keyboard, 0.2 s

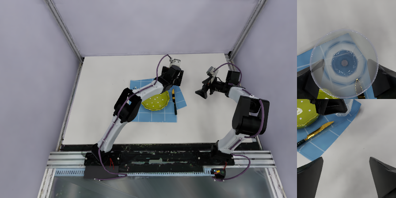R 294 845 567, -75 39 54, 59 2 81, 88. L 129 881 663, 26 54 80, 95 0 -31, 79. Camera 955, -3 87 50, 100 3 0

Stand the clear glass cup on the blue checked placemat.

L> d1 f3 x40
